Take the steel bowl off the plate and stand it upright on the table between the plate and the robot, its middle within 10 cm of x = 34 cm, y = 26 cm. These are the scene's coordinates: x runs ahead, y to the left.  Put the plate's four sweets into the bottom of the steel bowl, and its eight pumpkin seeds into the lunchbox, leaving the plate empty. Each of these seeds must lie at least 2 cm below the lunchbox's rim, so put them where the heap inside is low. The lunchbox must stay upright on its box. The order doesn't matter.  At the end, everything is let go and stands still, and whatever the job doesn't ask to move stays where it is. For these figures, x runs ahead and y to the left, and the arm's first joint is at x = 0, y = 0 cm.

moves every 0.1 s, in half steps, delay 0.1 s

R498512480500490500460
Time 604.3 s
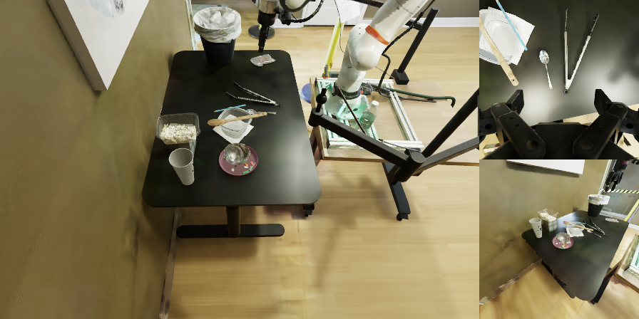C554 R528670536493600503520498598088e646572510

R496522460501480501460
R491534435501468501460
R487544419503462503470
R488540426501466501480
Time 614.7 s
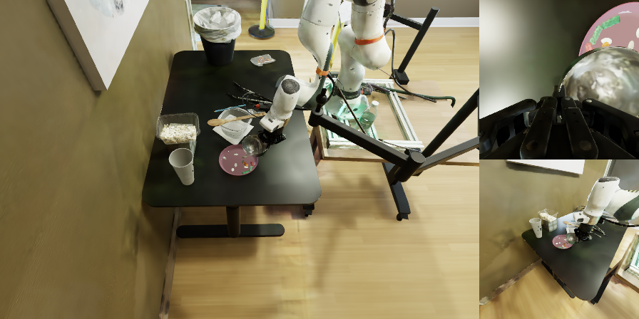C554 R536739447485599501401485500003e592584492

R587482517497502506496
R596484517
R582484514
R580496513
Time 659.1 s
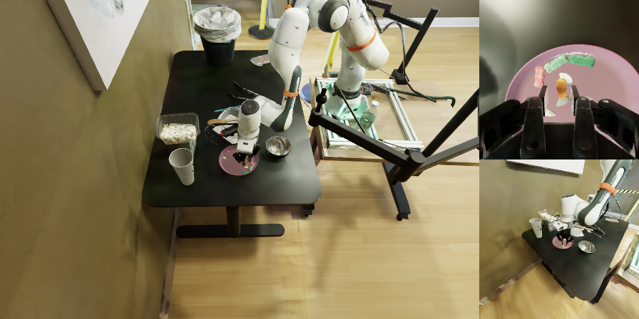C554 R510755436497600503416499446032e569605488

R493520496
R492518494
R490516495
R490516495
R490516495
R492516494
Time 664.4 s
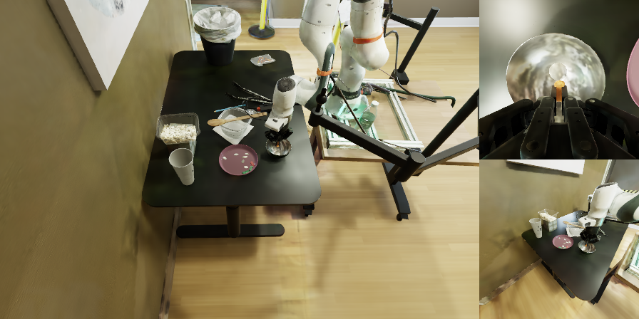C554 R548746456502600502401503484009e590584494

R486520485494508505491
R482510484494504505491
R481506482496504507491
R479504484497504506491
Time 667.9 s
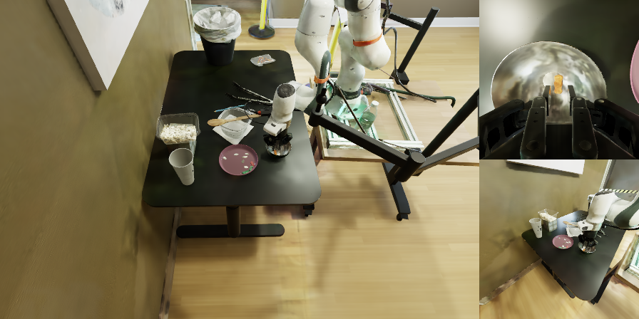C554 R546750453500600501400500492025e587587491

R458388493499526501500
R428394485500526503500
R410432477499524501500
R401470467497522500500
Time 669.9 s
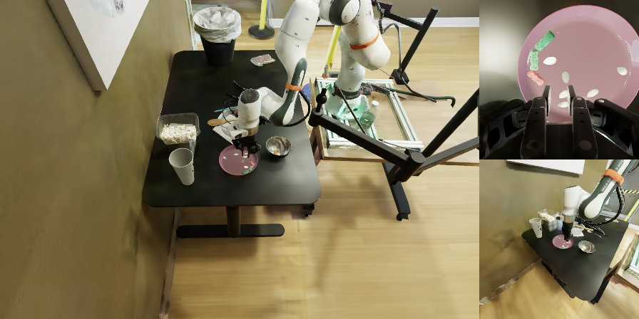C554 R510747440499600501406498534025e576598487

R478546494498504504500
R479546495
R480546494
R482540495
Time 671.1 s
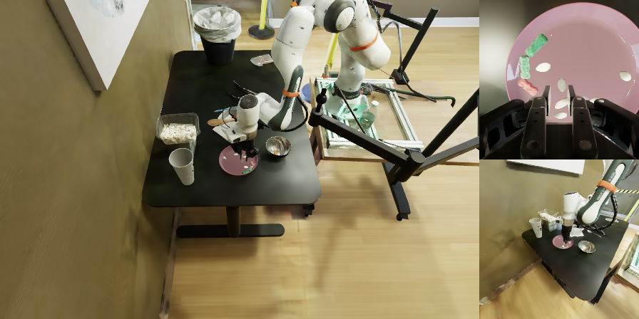C554 R508754440497600501407497536025e572602485

R496502498
hold
R501494501
R503496503
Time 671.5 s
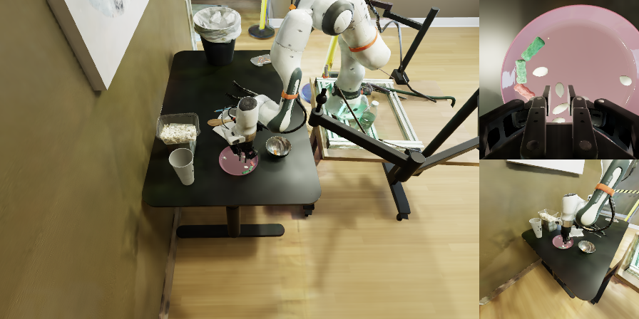C554 R507755439497600500407497536025e571604484

R503496503
R503496503
R503496503
R503496503
R503496503
R503496503
R501500501
R500504500
R500508500
R500510500
R500514500
R500516500
R501518499
R501520499
R501518499
R500516497
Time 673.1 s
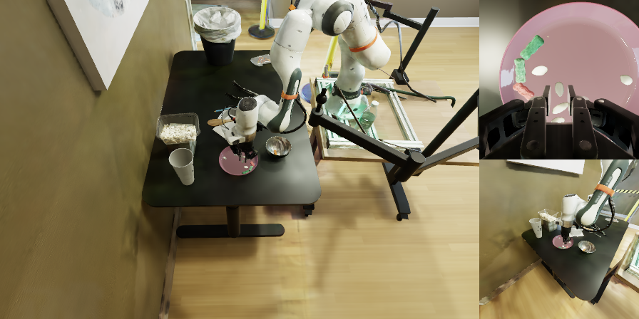C554 R507756440497600501407497536025e571604484

R499514496
R497512494
R497512494
R497512494
R496508496
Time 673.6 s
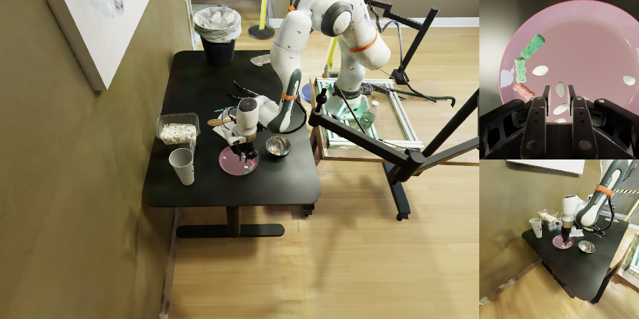C554 R507757440497600501407497536025e571605484

R494506497
R494502497
hold
hold
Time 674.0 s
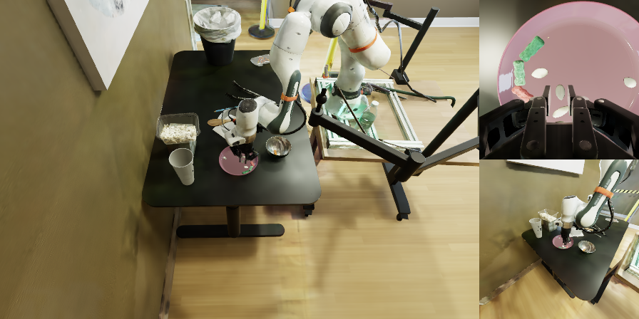C554 R507757439497600500407497536025e571606483

hold
R501502501500502500475
R500502503501502499475
R501502501501500499478
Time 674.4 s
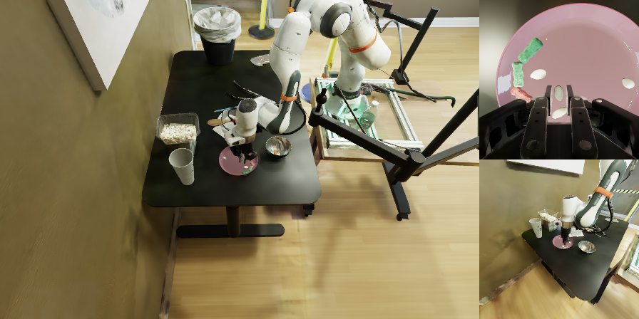C554 R506757439497600500407497536016e570606483

R503504503501500499488
R503502503500500497489
R503502503500500497489
R503502503
R503502503
R503502503
R504502502
R504502502
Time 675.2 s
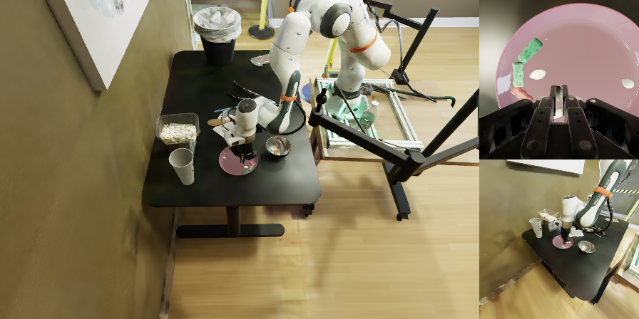C554 R506757439497600501407497536010e570606483

R504502502
R504502502
R504502502
R504502502
R504502502
R504502502
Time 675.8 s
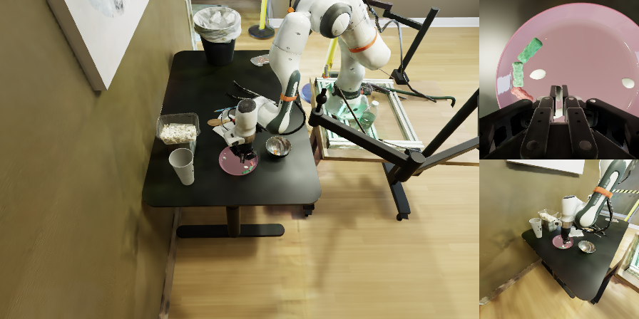C554 R506757439497600501407497537010e570606483

R504502502
R503502500
R503502500
R503490500
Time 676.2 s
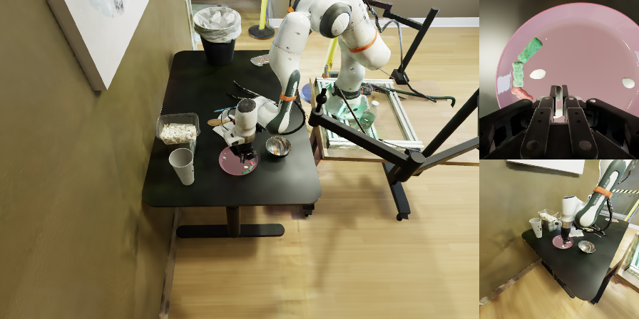C554 R506757439497600500407497537010e570606484

R503478500
R503446500
R503412500
R483374502498506504490
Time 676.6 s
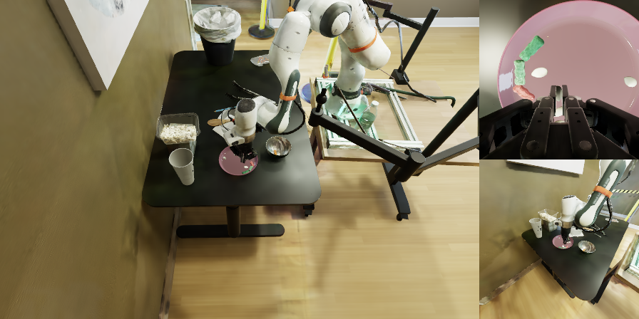C554 R507757439499600501407499536010e571605484

R464344506497510508490
R440332518497518511490
R454368515498514510490
R441374519498518510490
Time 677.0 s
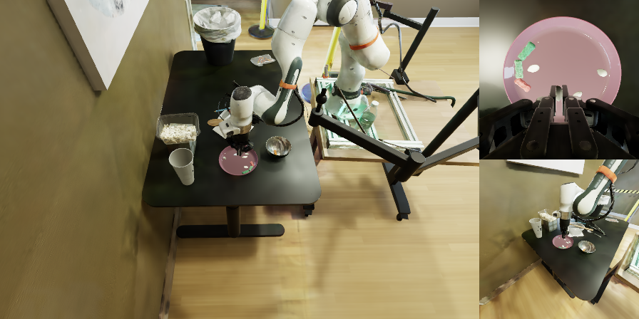C554 R501741440498600500409498541010e575598488

R429380517495522510490
R407370518495528510490
R393360520494532511490
R386356522495534513490
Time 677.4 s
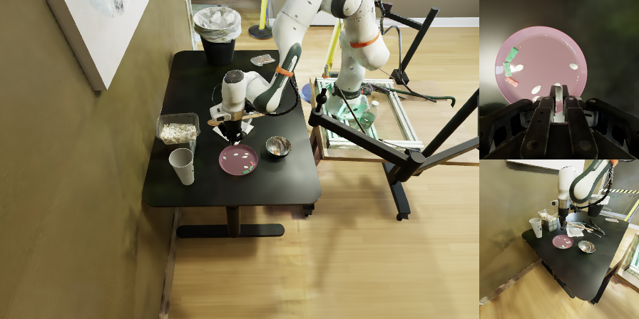C554 R492727444496600499413497550010e578594492

R383358521495534513490
R382364520495536513490
R386386519494532511490
R392408516495530510490
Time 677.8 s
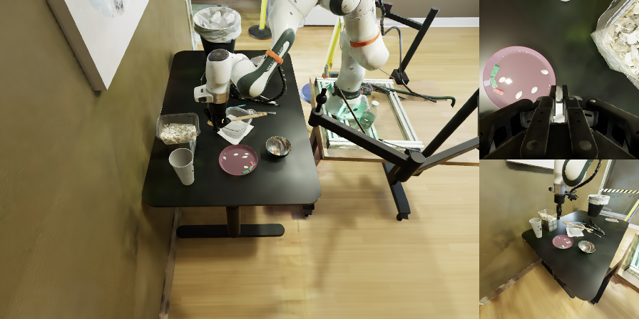C554 R476710449492600497422495563010e578593494

R395428513495526510490
R416452504497520508490
R412466503497520508490
R405470504496522507490
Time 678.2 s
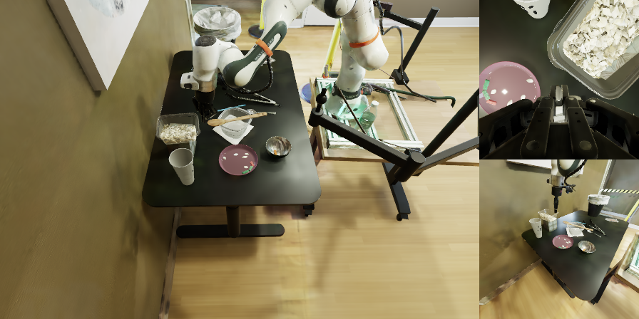C554 R464703452489599496429495570010e575595495

R392470508496524507490
R409470505497518508490
R406484505497520508490
R407500502495522510490
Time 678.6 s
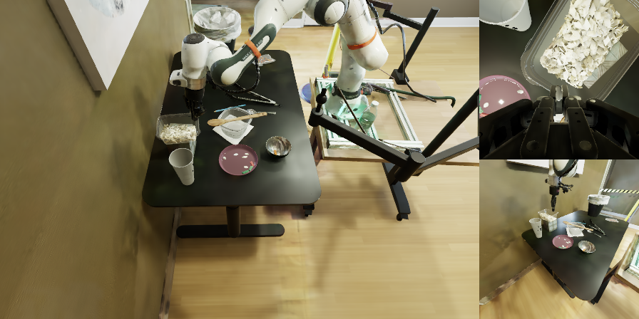C554 R453703455488599496435496576010e569602495

R402508501495522510490
R417504499497518508490
R432508495497518508490
R445506491498518510490
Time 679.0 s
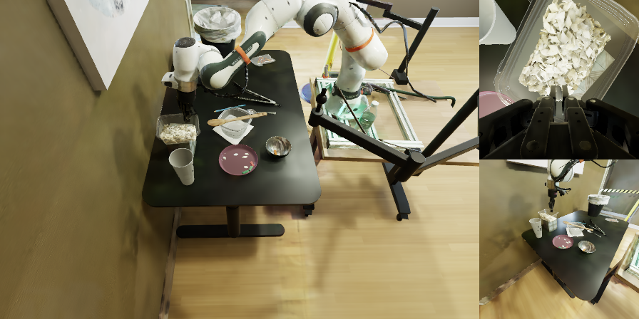C554 R444708457487599494441497580010e563610494

R454504489498516510490
R458498487498516510490
R458492487498514513490
R462482486498512513490
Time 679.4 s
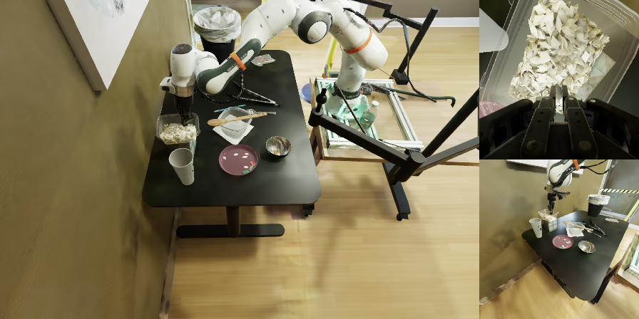C554 R441714458488599494445498584010e560616494

R465478486498510513490
R468478486500510511490
R468480486500510511490
R466482488500510511490
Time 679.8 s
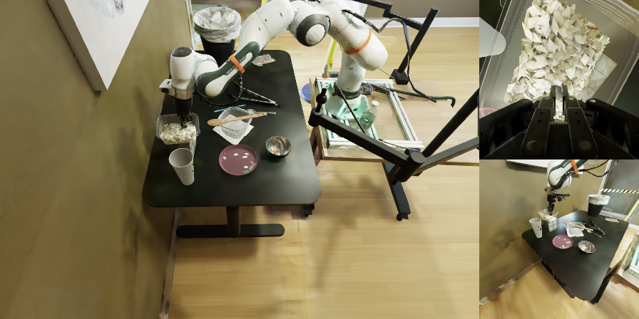C554 R440717457487599494448499585010e559618494

R468482486500510514490
R469478488500508514490
R472472488501506513490
R475468488501506510490
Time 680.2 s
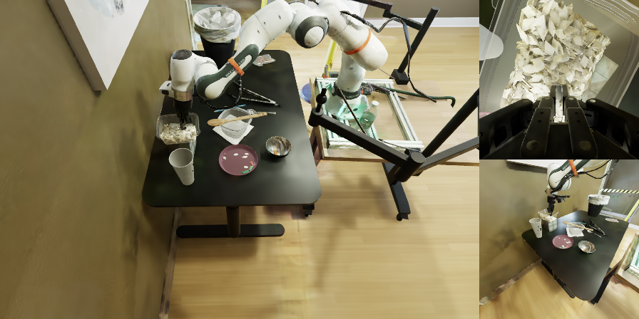C554 R439719457486599493449499586010e559620493

R475464488501506510490
R475464488501506510490
R475464488501506510490
R479470489501504510490
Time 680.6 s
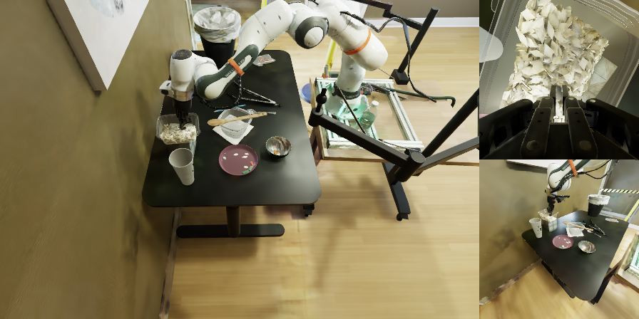C554 R438718457485599493450498587010e559620493

R488478492501502507490
R496488496
R501494501
R504498504
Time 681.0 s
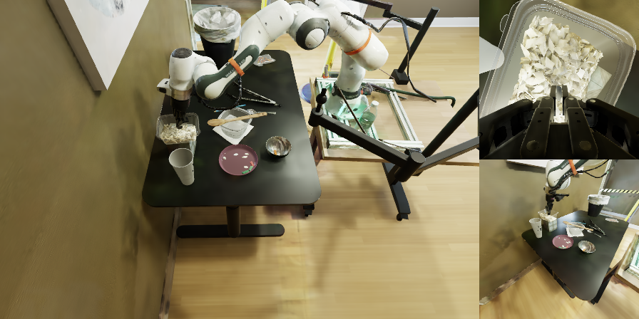C554 R435715455481598494451496587010e559620492

R504498504
R504498504
R506498503
R506498503
R506500503
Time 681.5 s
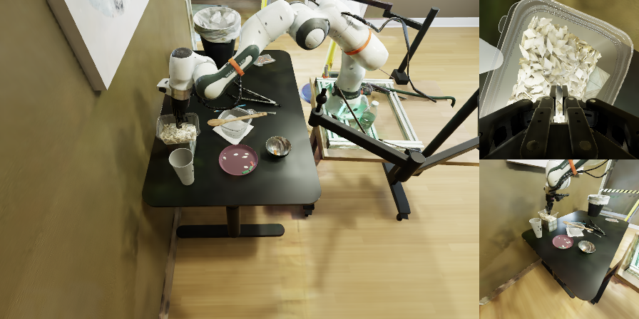C554 R435715455481598494452496587010e559620492

R507500502
R507502502
R504502502
hold
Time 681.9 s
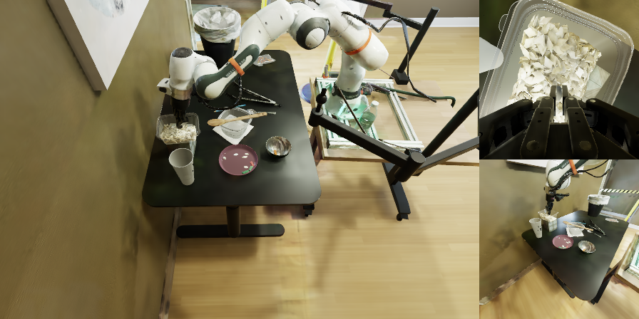C554 R436715456481598494452496587010e559619492

hold
hold
hold
R500498500500500500514
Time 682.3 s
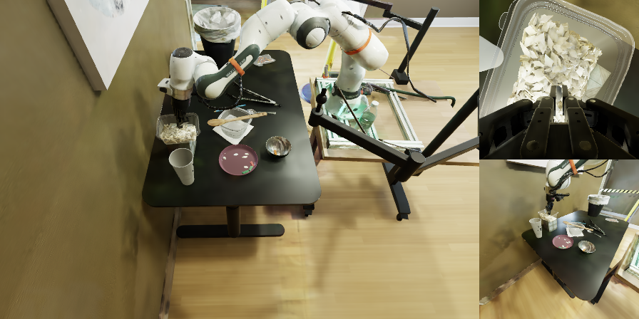C554 R436715456481598494452496587010e559619492

R500498500500500500510
R504474502499504499510
R511452503500510497500
R534424498500518494500
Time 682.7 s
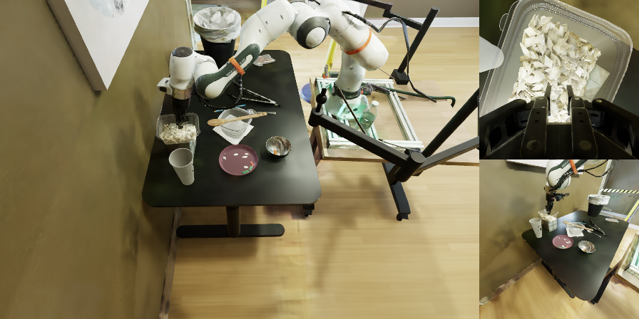C554 R436714456481598494452496588021e560618492

R561404495499524490500
R587420485500524489500
R606444475502522490500
R616468471502520490500
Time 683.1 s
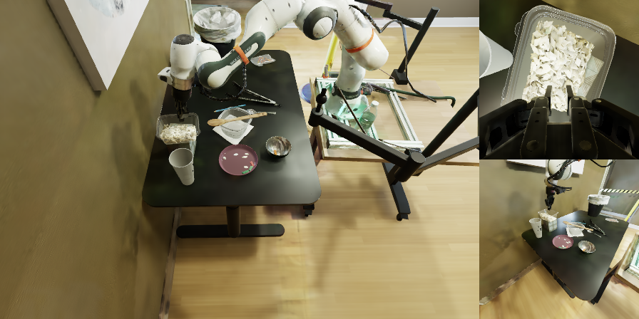C554 R441702454482598494461498592020e564610492

R594488481503516492500
R587504485503516494500
R583512486503518497500
R590520482503520497500
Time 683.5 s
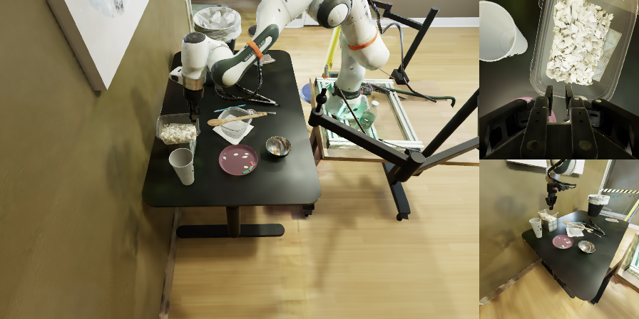C554 R455699449486599495467500595020e572600491

R571514485503516497500
R573520484503516497500
R570524484504516499500
R576534481504518499500
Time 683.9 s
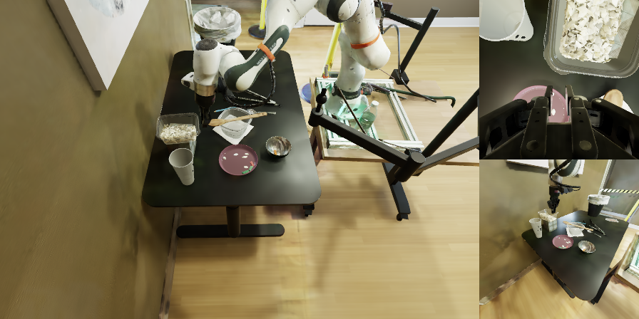C554 R466703446489599496474501597020e577595490

R560528485503514500500
R560534485503516500500
R558538486503516500500
R564546484504518499500
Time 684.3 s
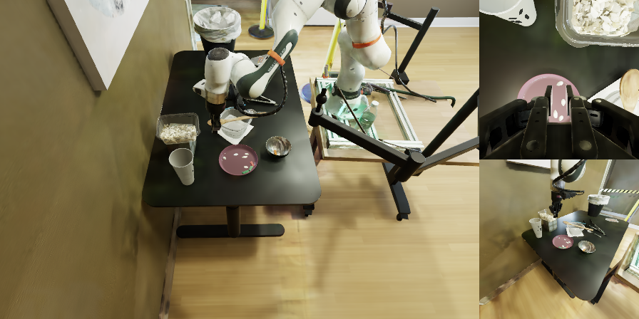C554 R478710442490599497482501598020e581592489

R550538486503516500500
R550540483503516500500
R550542483503516500500
R556548481504518499500
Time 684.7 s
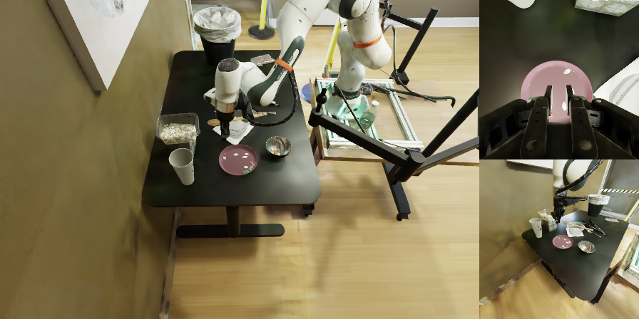C554 R486716439492600498488501599020e583591487

R543538484503514500500
R544540483503516500500
R546544482503516500500
R553552481504518499500
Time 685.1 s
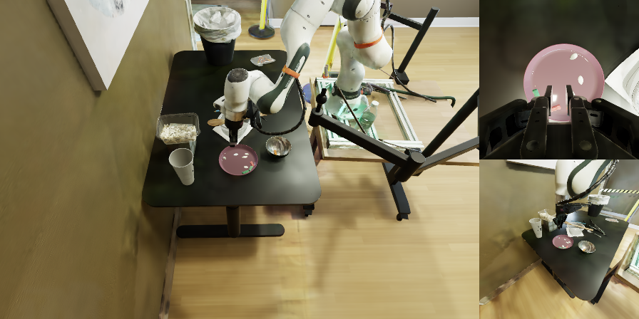C554 R495723436494600499495500600020e584591485

R540544482503516500500
R533554483503516500500
R527564483503516500500
R529578484504518499500
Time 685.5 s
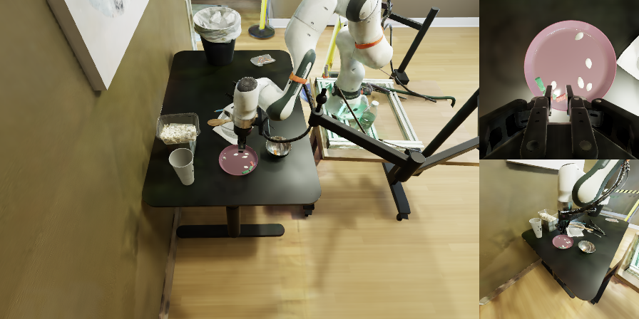C554 R504730434495600500502500600020e585592482

R519568485503516500500
R509570486503514500500
R499566487503514500500
R493562490503514500500
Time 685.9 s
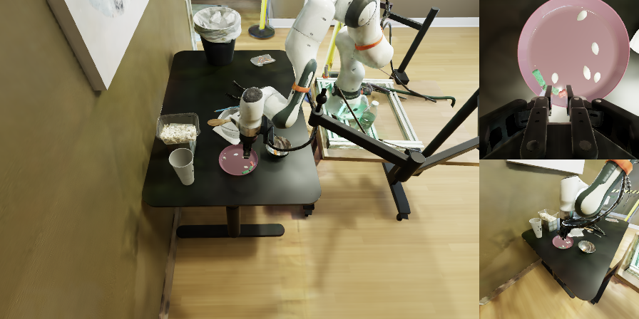C554 R510740433497600501509499600020e584595479

R490556490503514500500
R486546488501512501500
R482540487501510501500
R478534485501508501500
